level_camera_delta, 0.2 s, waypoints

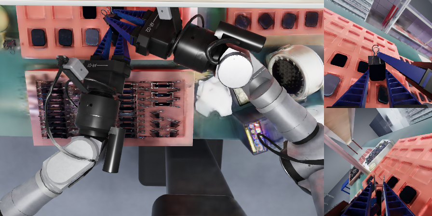R -108 571 76, -91 12 40, 38 65 66, 25. L -108 591 45, 16 29 94, 86 -52 1, 34. Camera 788, 0 97 -22, 100 0 0

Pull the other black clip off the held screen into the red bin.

R497500502500500500501 L500500500500500500486
